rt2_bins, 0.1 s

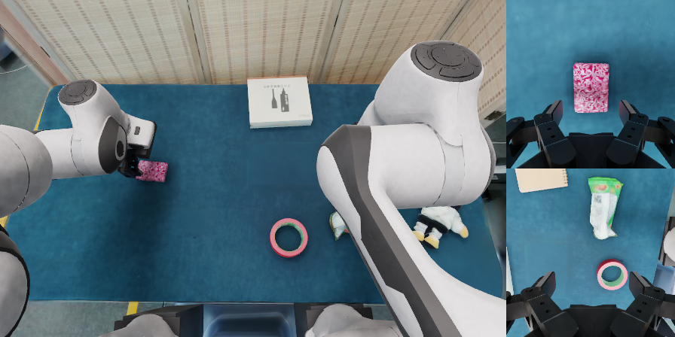R 328 -252 302, -2 0 -100, -100 -2 2, 85. L 477 269 96, 0 0 -100, -99 15 0, 68. Camera 127 -46 882, 36 0 -93, -5 -100 -2

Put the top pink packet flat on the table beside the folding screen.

0 128 128 128 128 128 128 0 128 128 128 128 128 128 51
